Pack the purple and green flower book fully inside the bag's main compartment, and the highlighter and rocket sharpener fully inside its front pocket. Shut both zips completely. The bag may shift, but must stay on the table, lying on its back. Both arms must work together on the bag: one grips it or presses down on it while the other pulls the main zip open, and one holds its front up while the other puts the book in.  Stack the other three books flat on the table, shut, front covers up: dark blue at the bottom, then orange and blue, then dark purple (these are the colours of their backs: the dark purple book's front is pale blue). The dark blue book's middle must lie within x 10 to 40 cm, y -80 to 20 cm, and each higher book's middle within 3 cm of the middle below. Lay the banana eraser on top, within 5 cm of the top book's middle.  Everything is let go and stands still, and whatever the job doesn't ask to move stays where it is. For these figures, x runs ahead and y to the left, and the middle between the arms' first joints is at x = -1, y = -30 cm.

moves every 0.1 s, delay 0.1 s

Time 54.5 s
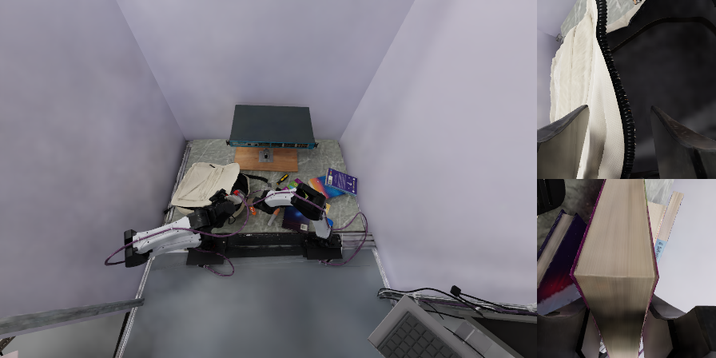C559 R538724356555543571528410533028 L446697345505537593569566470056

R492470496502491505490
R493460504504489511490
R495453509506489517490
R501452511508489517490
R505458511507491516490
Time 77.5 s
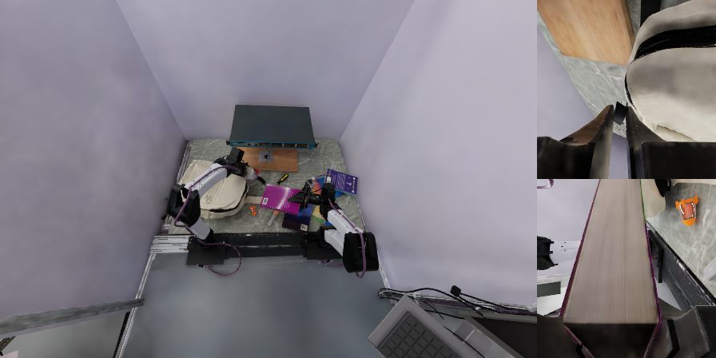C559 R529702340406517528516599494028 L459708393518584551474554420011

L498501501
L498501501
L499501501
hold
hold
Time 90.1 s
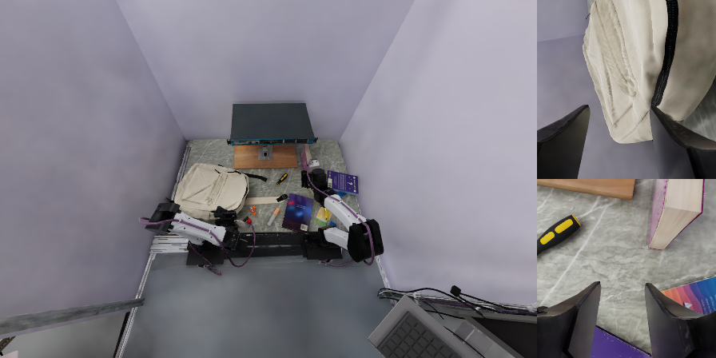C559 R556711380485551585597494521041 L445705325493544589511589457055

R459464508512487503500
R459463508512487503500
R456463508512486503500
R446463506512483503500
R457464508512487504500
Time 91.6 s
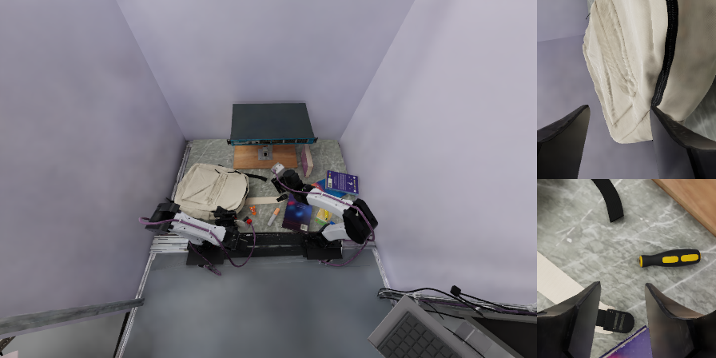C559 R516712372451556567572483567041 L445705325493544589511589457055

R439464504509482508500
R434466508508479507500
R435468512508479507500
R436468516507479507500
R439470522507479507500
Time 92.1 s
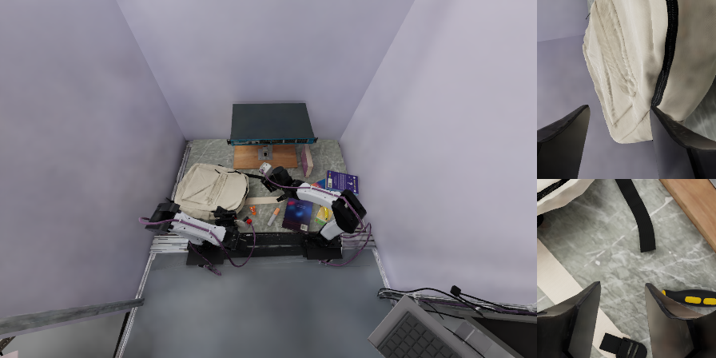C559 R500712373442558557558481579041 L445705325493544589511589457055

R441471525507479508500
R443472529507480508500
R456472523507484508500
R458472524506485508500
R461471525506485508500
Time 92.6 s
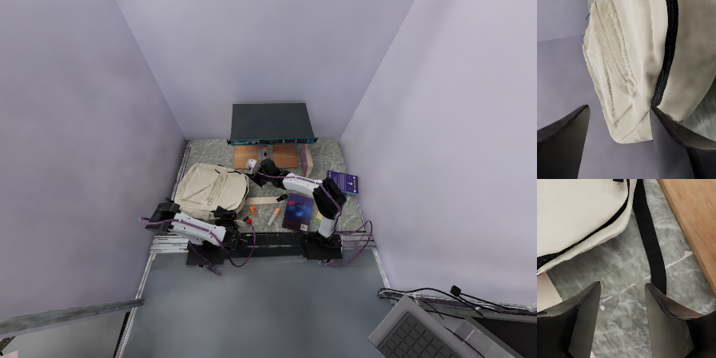C559 R484715380434561543541481589041 L445705325493544589511589457055

R459470529506486509500
R462473527506487508500
R471473518506489508500
R473473513506491508500
R475473511506493509500
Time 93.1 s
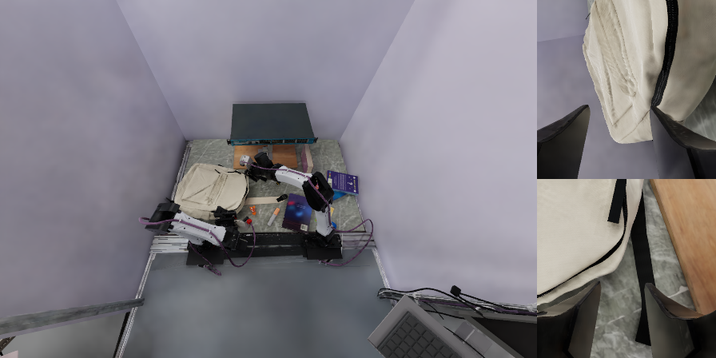C559 R475717388430562535530481593041 L445705325493544589511589457055

R474473512506495510500
R474473512506495510500
R475473511506496510500
R475470512507496511500
R476469512507496511500
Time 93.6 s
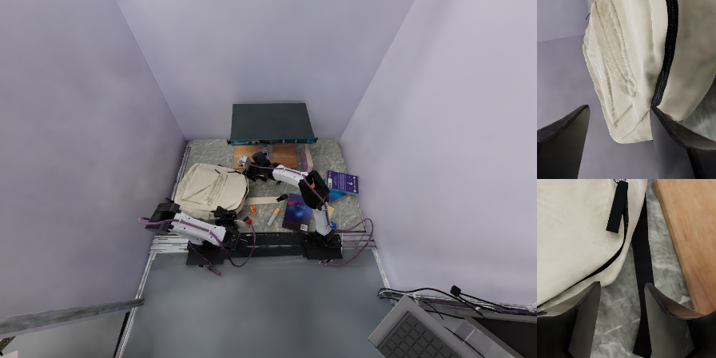C559 R472720390430563533528481594041 L445705325493544589511589457055

R475469512507496511500
R476467511507496511500
R478466510507496511500
R479465508507496511500
R480464507507496511500
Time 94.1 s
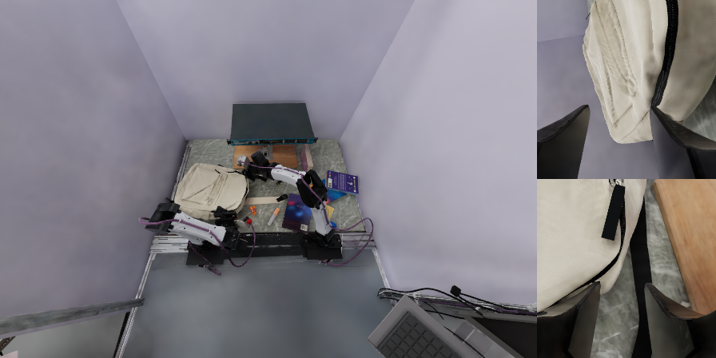C559 R471722391430564533528481594041 L445705325493544589511589457055

R480465507507496511500
R480465507507496511500
R482468507506497511500
R485474505505498509500
R491483503504499506500
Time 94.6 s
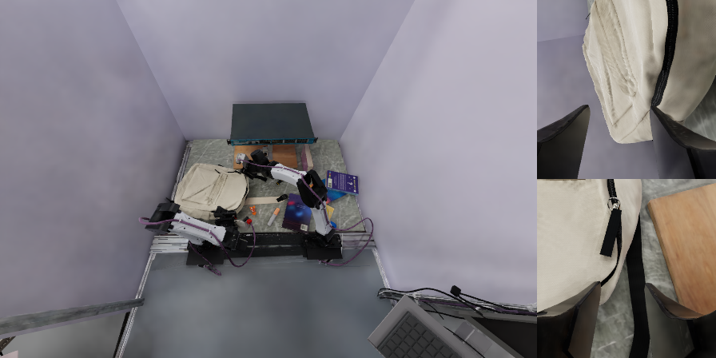C559 R468717392426558533527480594041 L445705325493544589511589457055

R495489501502500503500
R498493500
R499494499
R500495499
R500496499
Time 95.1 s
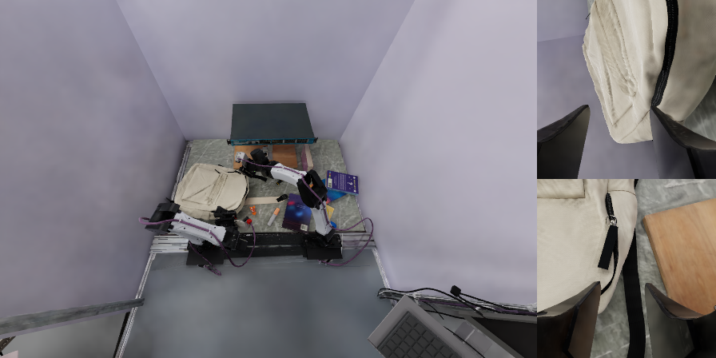C559 R466714393424555534526478594041 L445705325493544589511589457055

R501497500
R501497500
R501497500
R502497500
R502498500
R502498500
R502498500
R502499500
R502499500
R501499500
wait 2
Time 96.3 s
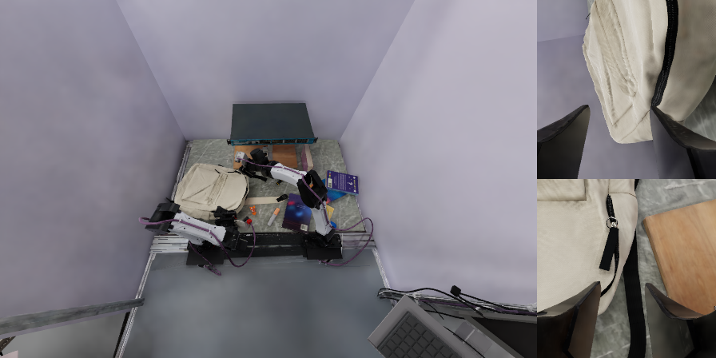C559 R466714393424555534527479594041 L445705325493544589511589457055

hold
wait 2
R494507498500500500492
R488513495500500500492
R483519494500499501494
R480524495
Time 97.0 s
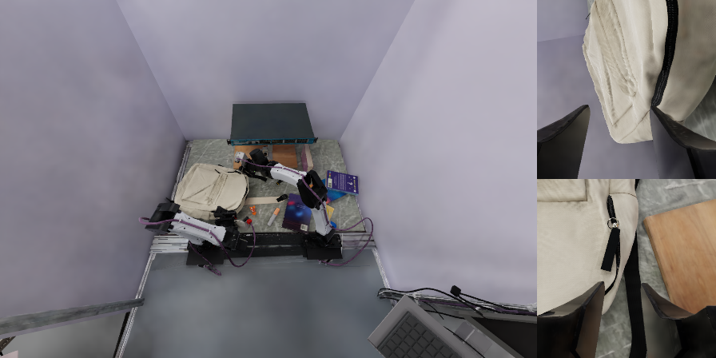C559 R465714392424555534527478594033 L445705325493544589511589457055

R484525499
R486531505
R487534508
R487532510
R489529507
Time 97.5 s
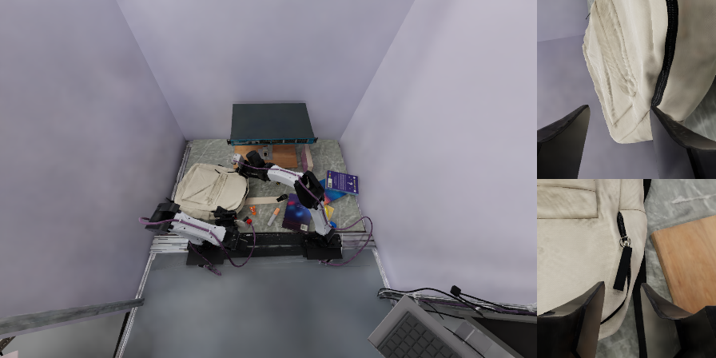C559 R460715391422553534526478594033 L445705325493544589511589457055

R490527505
R490527505
R490528506
R490531506
R491532506498500497500
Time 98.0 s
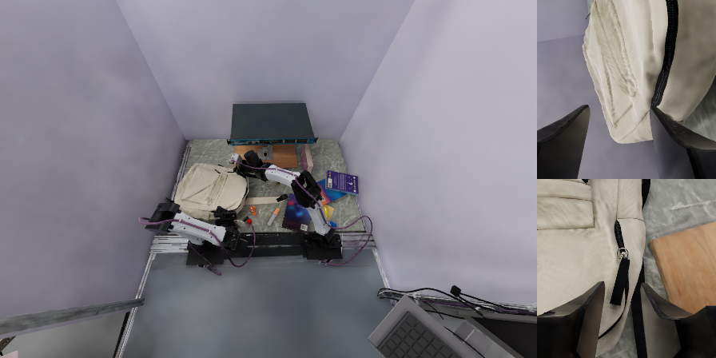C559 R457716393422552535527477594033 L445705325493544589511589457055

R493530504498500497500
R495528503498500497500
R497528501498500497500
R498528501498500497500
R498529501497500497467
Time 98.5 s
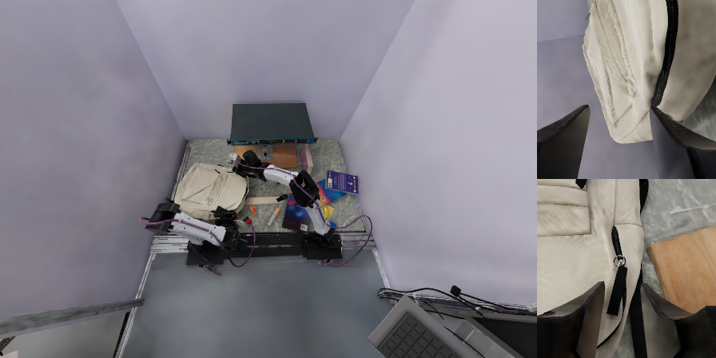C559 R455716394422552535527477593033 L445705325493544589511589457055

R498529500497500497467
R498526500498500497480
R499517500499500498492
R499508500500500499492
R500504499500500500492
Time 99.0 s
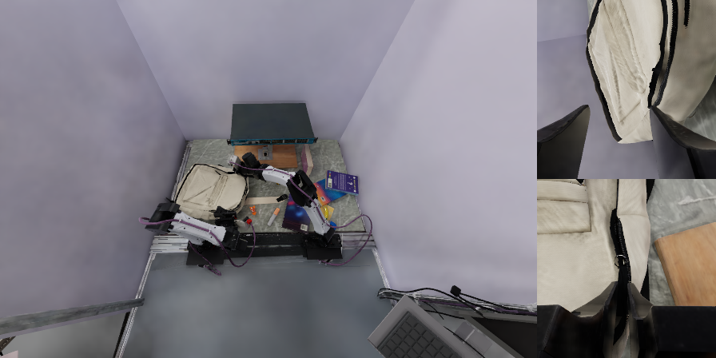C559 R455722394423554534527478594009 L445705325493544589511589457055

R500504499
R500504499
R500504499
R501504499
R501504499
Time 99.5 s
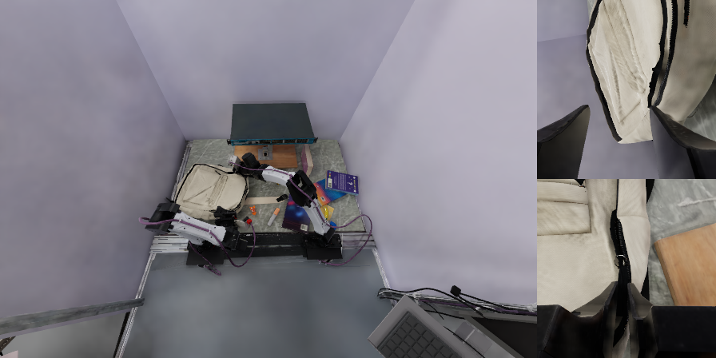C559 R454722394423554535527478594009 L445705325493544589511589457055

R502503499
R502504499
R502503499
R502504499
R502503499
R502503499
R502503499
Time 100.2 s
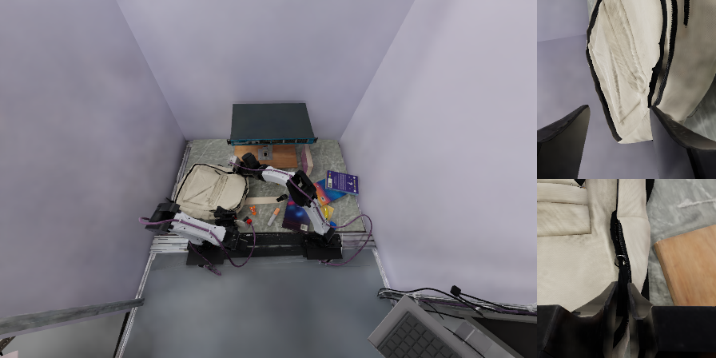C559 R454722394423553535527477594009 L445705325493544589511589457055

R502503499
R502503499
R502503499
R502503499
R502503499
R502498499 L500506500501500502500
R502493499 L500511500502501503500
R503488498 L499516500503501504500
R503483498 L498520501504501504500
R503483498 L498516501503501502500
R503480498 L499515501503501501500
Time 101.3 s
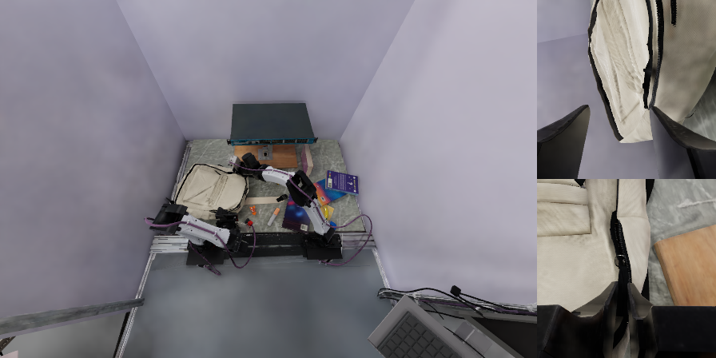C559 R454722394423553535527477594009 L445709325490542590505591459055

R504477498 L499513501503501500500
R504474498 L498514501504501501500
R503474498 L498511502503501501500
R503471499 L498507502
R503468499 L499504502
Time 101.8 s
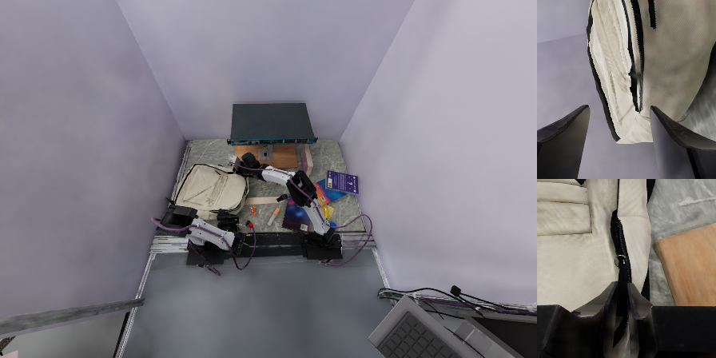C559 R454722394424555534527478594009 L445713325489540591503592460055

R503466499 L498503502
R503465499 L497502502
R502465500 L497502502
R502466500 L497501502
R502466500
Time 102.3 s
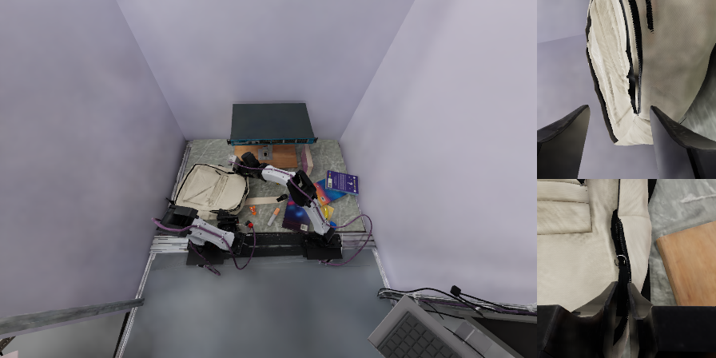C559 R455722394424556534526479594009 L445714325490539592503592461055

R502466500
R501466500
R501467501502500502492
R500472502502500503492
R499480502502500503492
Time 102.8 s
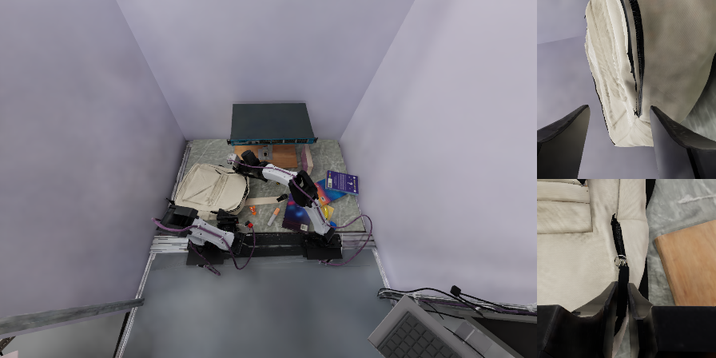C559 R456718393425557533526479594009 L445714325491538592503592462055

R498490503502500503492
R497494504502500502492
R497495504502500502492
R497495503502500502492
R497495503502500502492
R497495503
R497495503
R497495503
R497495503
R497495503
R497496503
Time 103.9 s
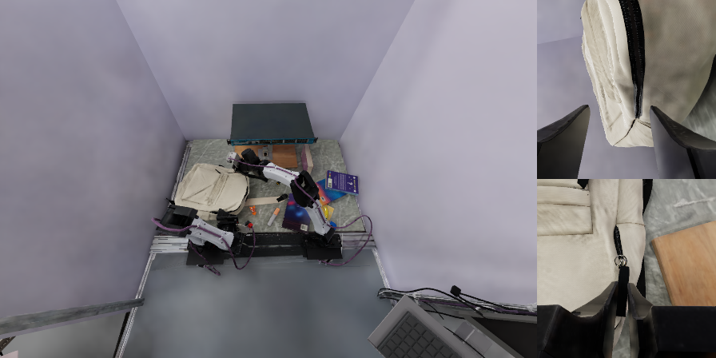C559 R456715393425557533526479594009 L445714325491538592504592462055

R497497502
R498499501
hold
hold
hold
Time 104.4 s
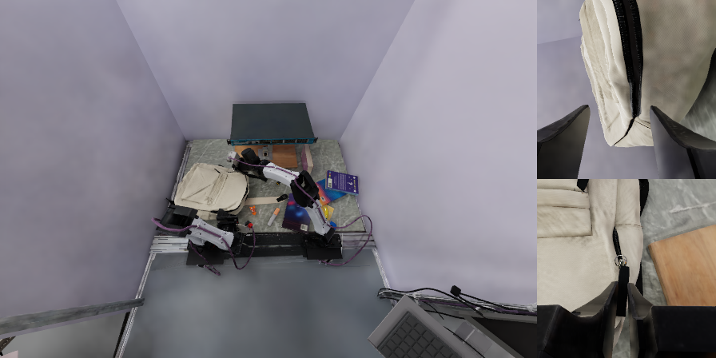C559 R455714394424555534526478594009 L445714325491538592504592462055

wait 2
R502498499
R502493499
R503489498
R504485498
R505488497
R505490496
R504491496
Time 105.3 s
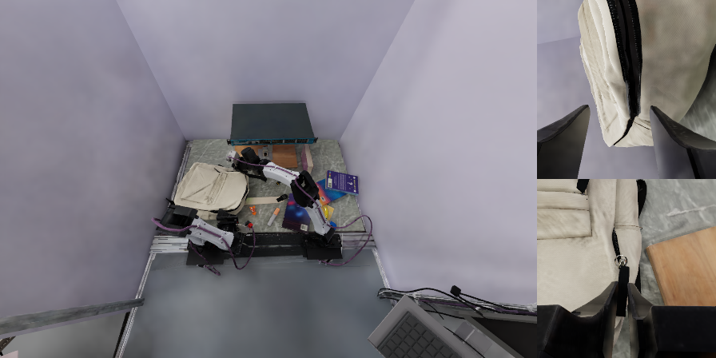C559 R455712394423554535527478594009 L445714325491538592504592462055

R504491495
R504491496
R504492496
R503494497
R501497498
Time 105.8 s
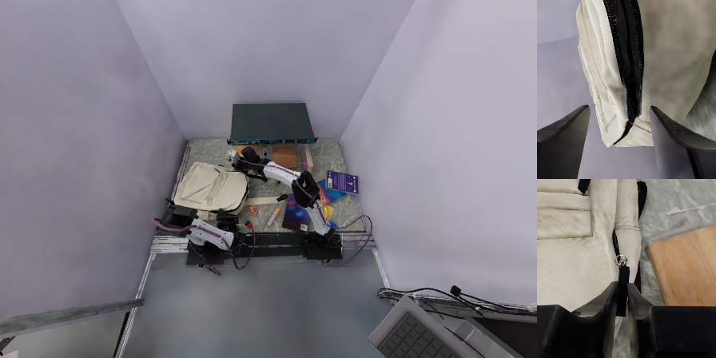C559 R455710393424555534526478594009 L445714325491538592504592462055

hold
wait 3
L501496503
L502492507
L503493512501499500500
L505494516502498501500
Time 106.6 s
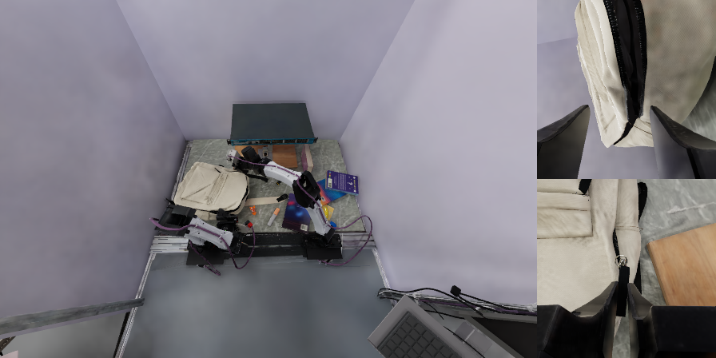C559 R456710393424555534526479594009 L444713326490539592504592461055

L509498519503498501500
L512500521503499501500
L514501521503500499500
L514500520504501499500
L513500518504501500500
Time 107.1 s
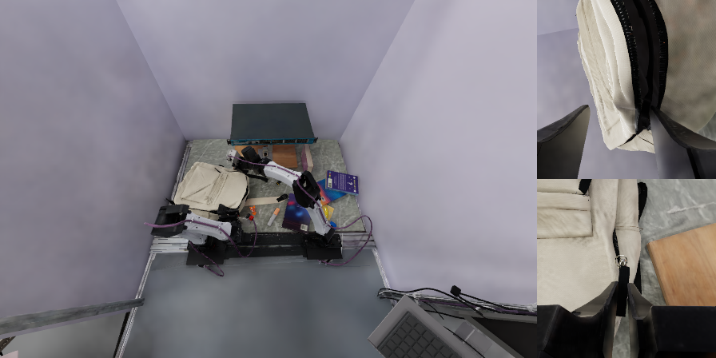C559 R456710393424555534527478594009 L444713332484539591506592461055

L511499514504502500500
R499502498 L511498513504501499500
R498503496 L510498513505501498500
R498503495 L510497514506500497500
R499504494 L510497515506500497500
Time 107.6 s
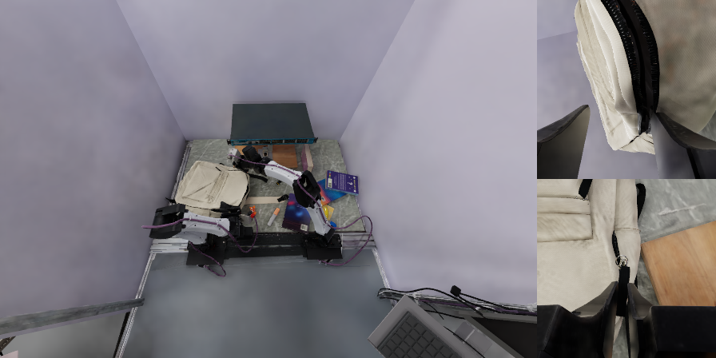C559 R456708395424554537529477593009 L445714335483540590503591460055

R499505493498498499492 L510496515507500497500
R498506492497497499492 L510495513507500496500
R498505493498498499492 L509496509505500496500
R498504494 L508498506503500496500
R498503496 L506498504503500497500
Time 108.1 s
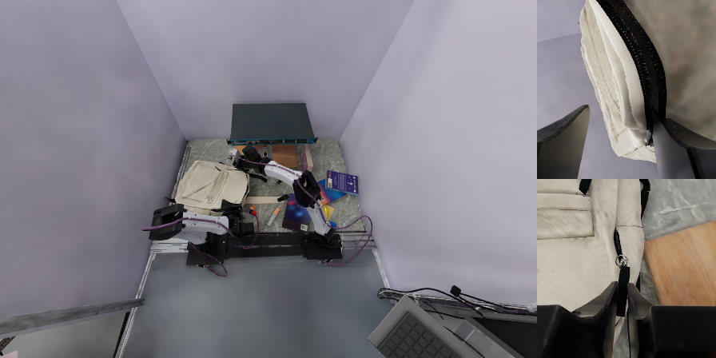C559 R457709394424554536528478593009 L447714338483537591502593463055

R498502497 L505499504503499497500
L504499503502499497500
L503499503502499497500
L503500502
R501501501 L502500501
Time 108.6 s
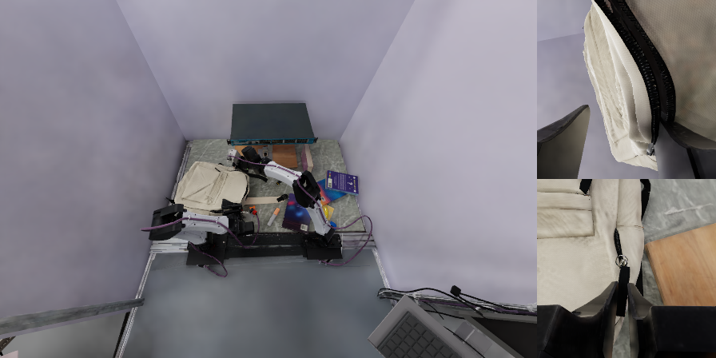C559 R456709393424555534527478594009 L448714339483536592505593465055

R501501501
R501501501
R501501501
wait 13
R501507501
R501513502
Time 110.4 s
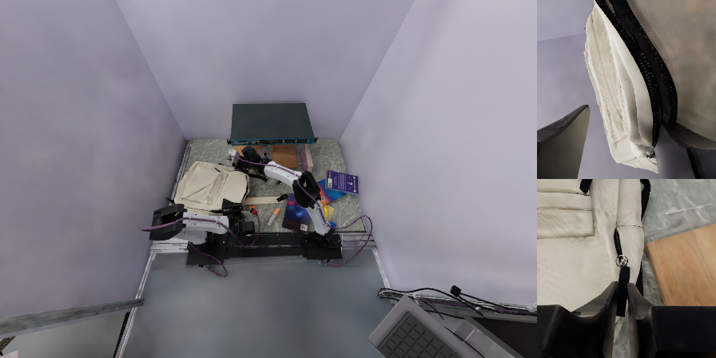C559 R456709393424555534526478594009 L448714339483535592506594465055

R501517502
R500519503
R499514503
R499511503
R499508503500500500522
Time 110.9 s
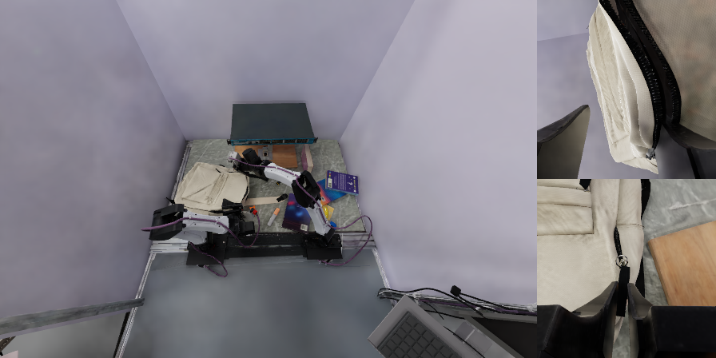C559 R457713393424555534527478594009 L448714339483535592506594465055

R499508503500500500522
R499508503500500500519
R502511502
R503513501498501497500
R504514501497501497500
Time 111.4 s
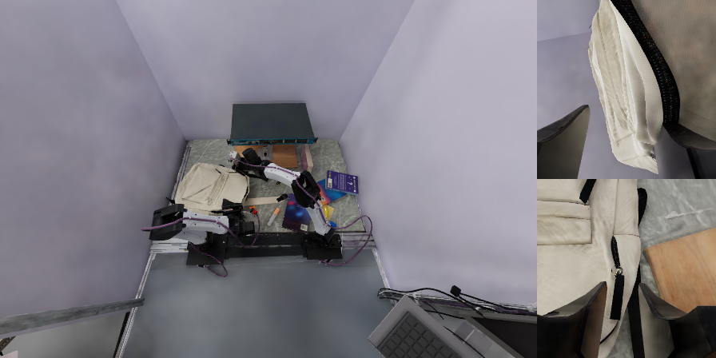C559 R455711394422552535527477594029 L448714339483536592506593465055

R504514500497501497500
R504514500497501497500
R504513500497501497500
R515502495498501498500 L502496507501499500500
R526490490 L503493514502498500500
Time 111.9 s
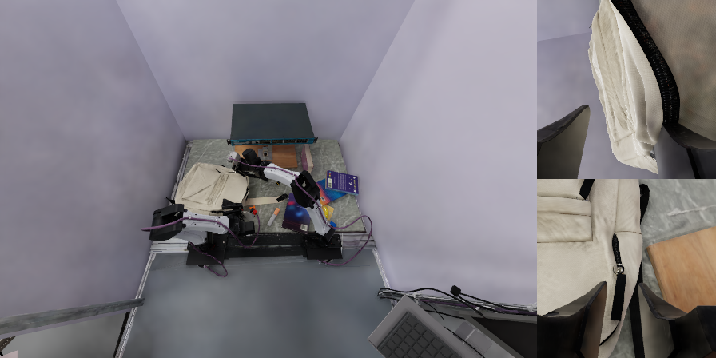C559 R455714393423553534526477594029 L448714339483536592506593465055

R528482489 L503492516502497501500
R530461486502505504521 L505489514502498497500
R532446486504510508521 L506487512503499494500
R536447483504513509515 L506485511503498491500
R537451485504517509500 L505485508502499487500
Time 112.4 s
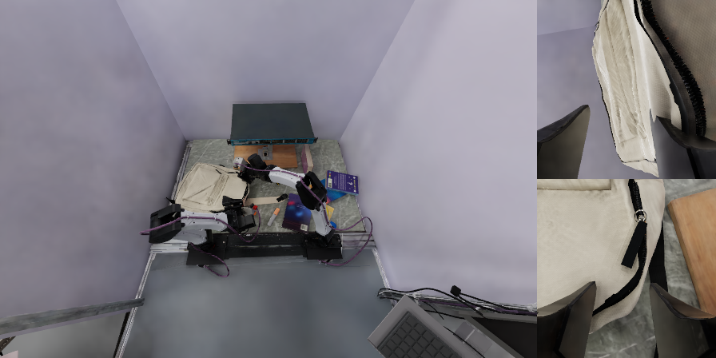C559 R467718385428561533528483594049 L447712344479535591509594466055

R536456487504520510500 L505486504502499485500
R537463487503521509500 L505488502501500483500
R538467486503522509500 L504488501501500482500
R537466486503522510500 L503489501501500481500
R536467487504521510500 L503489502501500481500
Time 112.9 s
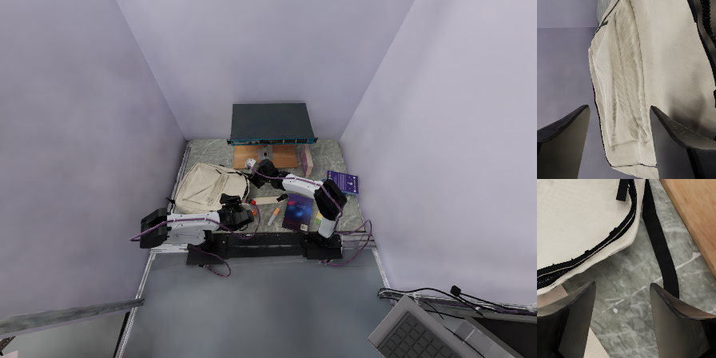C559 R483712377434559546548485587050 L447708345484536592525591468055

R539469494505521510512 L502489502501500481500
R542472499505522510512 L501490503500500482500
R545476502505522509509 L501490503500501482500
R548479508505522509500 L501490504500501483500
R550480513506522509500 L502489504501502483500
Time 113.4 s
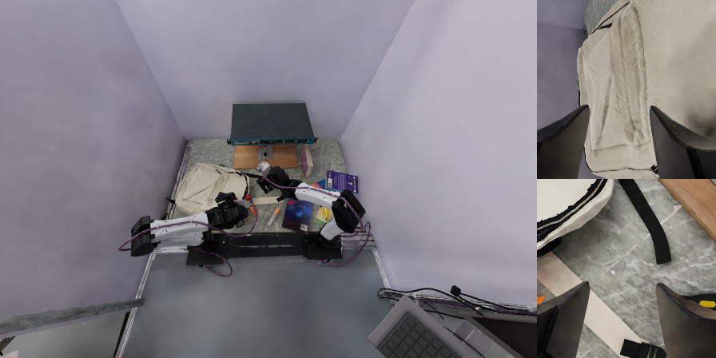C559 R499709371443556559565488575061 L446704345491538592546584471055

R551481517507522509500 L502490505501502484500
R538481515507517508500 L503493504500503488500
R536481514507516507500 L503493504500503488500
R538482514508516508500 L503493504501503487500
R547485514507518507500 L502491505501503485500
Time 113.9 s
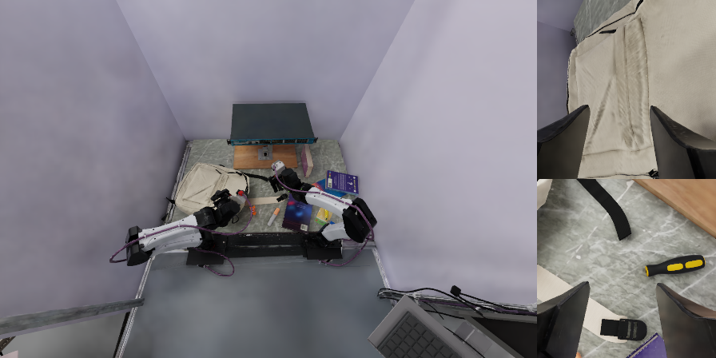C559 R514709373453553571579490560061 L445700347497537593561574472055

R539484512507516507500 L503492504501503488500
R537481513508515507500 L503492504502502488500
R538483513508516507500 L503491504503502487500
R546486512507517507500 L501489504504501485500
R539485512507515506500 L502490504504501487500
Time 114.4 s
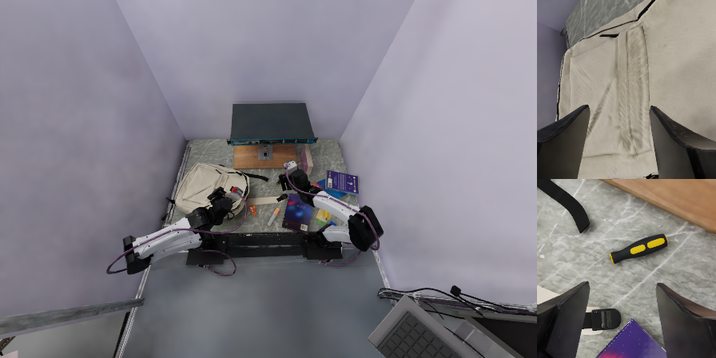C559 R530709376464549579589492545061 L443696347501536593571565474055

R538484511507515506500 L505494503503502491500
R539485511507515506500 L508498503501503495500
R546488511507517506500 L507500502501503497500
R539487510507514505500 L506499502501502497500
R536490510508513505500 L506499502502502497500
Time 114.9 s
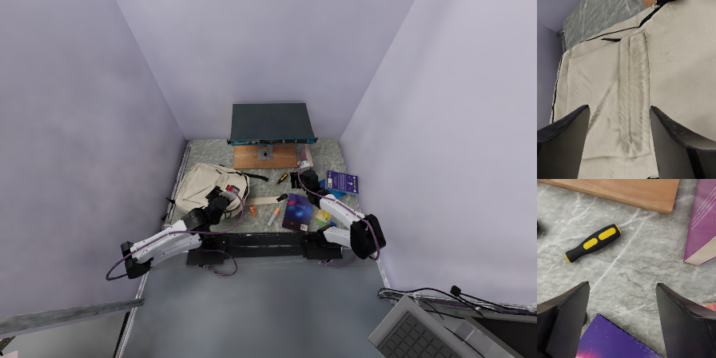C559 R546709379478547586596495527061 L442695348503534594576560476055

R536493512510513505500 L505499502501502498500
R541497513510514505500 L503500501
R540502517513514505500
R530502519516511505500
R522504520517508504500 L499502500
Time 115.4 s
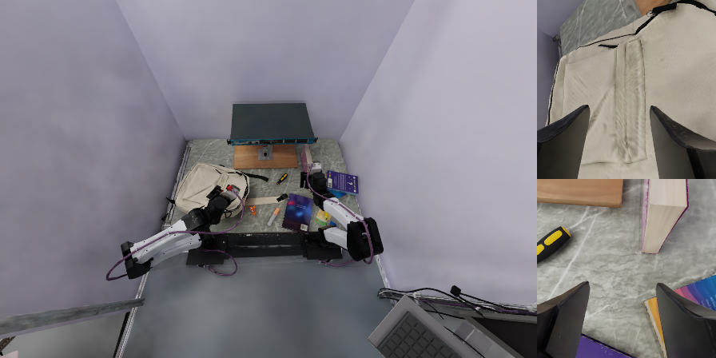C559 R561714382492543590599497510061 L444694348506533594577558475055

R513497516515504503500
R510488518516503503500
R508483518517503503500
R508488516516503502500
R509493512513503501500
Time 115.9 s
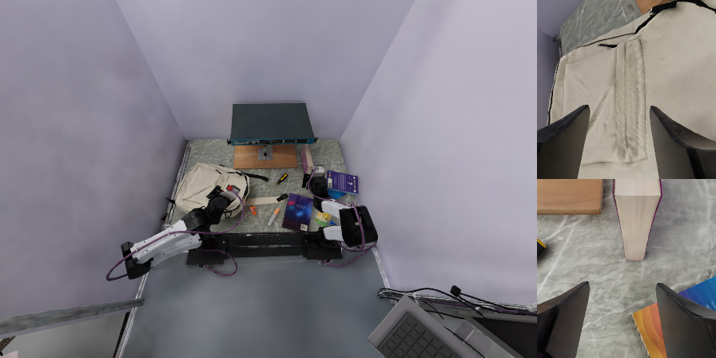C559 R566721386497535594600499504061 L444694348506533594577559475055

R508490511512502501500
R508486512513502501500
R507486512512502501500
R507490510511502500500
R507490509510502500500
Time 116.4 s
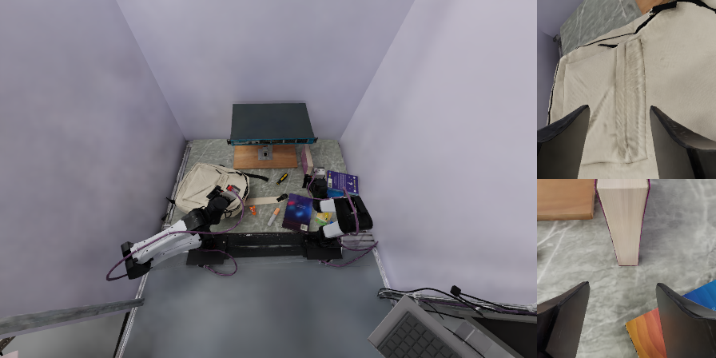C559 R568724388498530595600500502061 L444694348506533594577559475055

R506488507509502500500
R505485506509502500500
R504483505508501499500
R504486504507501499500
R504489503505501499500
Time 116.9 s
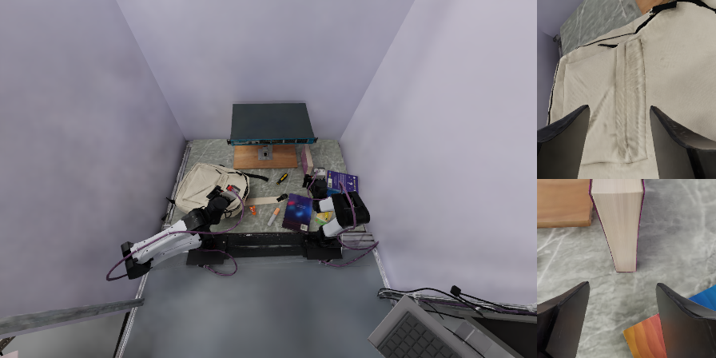C559 R569724389499526597600500501061 L444694348506533594577559475055

R504490503504501499500
R504492502503501499500
R502494502503501499500
R501494501
R501496501
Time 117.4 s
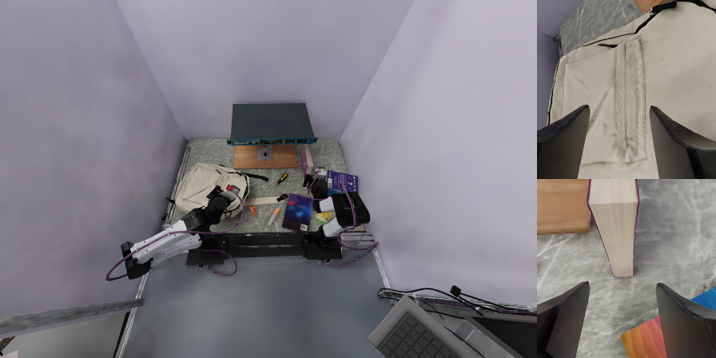C559 R569722390499522597600500501061 L444694348506533594577559475055

hold
hold
hold
hold
R497487495495498500489 L501502494500501505500
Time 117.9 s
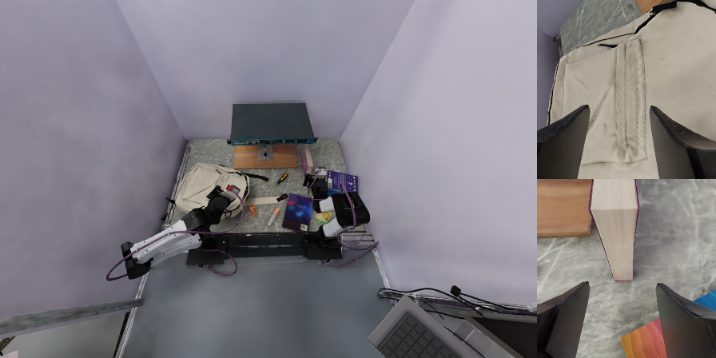C559 R569721390499521598600500501061 L444694348506533594577559475055

R494473489490496500489 L501503487499503511500
R492462486486494500491 L501504483498504515500
R481462487485490498484 L500506479498504519500
R472483482479487496485 L496503479498501520500
R471509478475486495490 L494498481500500518500
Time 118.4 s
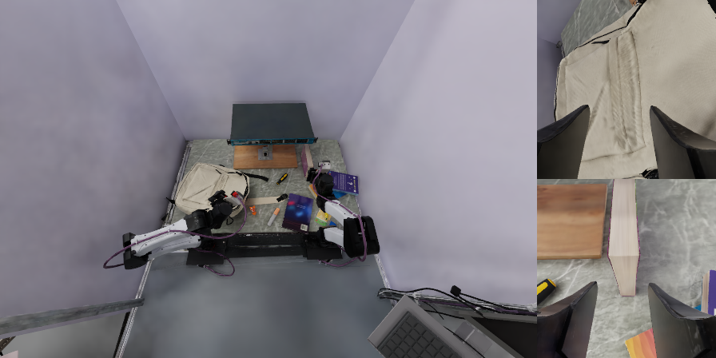C559 R568702389496520598600500504042 L446698343509536593565569467055

R462518477478484494500 L493495482501499516500
R457513480485483494500 L490495483501499516500
R454506484491482494500 L491495483502499516500
R452498488495482495500 L491496483502500517500
R453494491498483495500 L491497483503499517500
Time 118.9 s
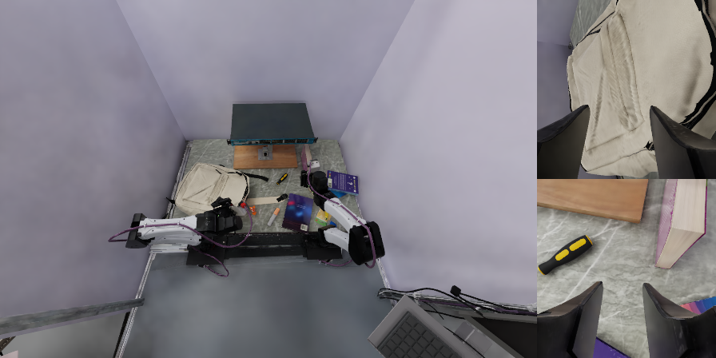C559 R553707381479539590597495524037 L448701336505542590545580460055

R454493493499483496500 L490496485503499516500
R453495493498483495500 L491497486504499515500
R453495493498483495500 L491498486504500514500
R453494493498484495500 L493499486504501514500
R452494492499483495500 L493504487503500514500
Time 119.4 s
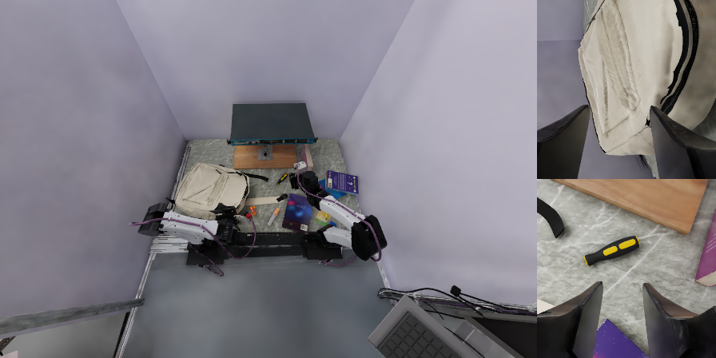C559 R536706378463542583589491545037 L447705329498542591523588459055

R452495492499483495500 L492509488502500515500
R453495492499483495500 L492512489502500515500
R451495491499483495500 L491515493502500512500
R450494491499482495500 L491517496502500509500
R451494490498483496500 L493519498502500506500
